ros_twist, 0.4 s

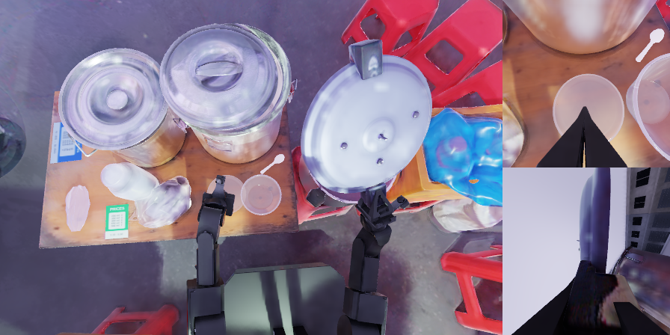R 456 -211 264, 68 19 71, 67 24 -70, 29. L 516 226 52, 55 -15 -82, -27 -96 0, 0. Camera 358 131 1068, 23 -1 -97, -8 -100 -1

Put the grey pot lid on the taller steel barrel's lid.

right_twist: {linear: {x: 0.054, y: 0.120, z: 0.128}, angular: {x: 0.01, y: -0.01, z: 0.01}}
right_gripper: {position: 0.000}
left_twist: {linear: {x: 0.000, y: 0.000, z: 0.000}, angular: {x: 0.00, y: 0.00, z: 0.00}}
left_gripper: {position: 0.000}
